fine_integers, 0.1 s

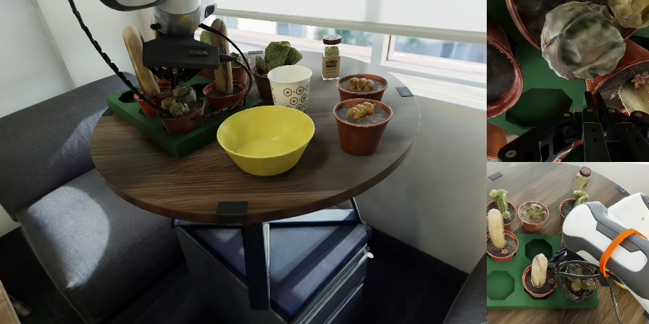R 599 73 82, 6 46 -89, -81 54 22, 5. Camera 229 -578 379, 52 62 -59, 71 -70 -11
59917,7276,8190,-12700,25124,5667,459

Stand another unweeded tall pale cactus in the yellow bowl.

59625,7283,12910,-12683,25115,5712,0
